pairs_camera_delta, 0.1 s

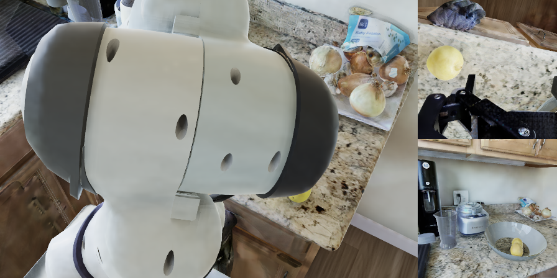R -93 -29 934, 5 59 80, -93 -26 25, 88. Camera 846, 0 -62 -78

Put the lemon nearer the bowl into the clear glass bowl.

position x=+39 y=-10 z=-3 rotation rx=-0.3 ry=-2.1 rz=+0.4
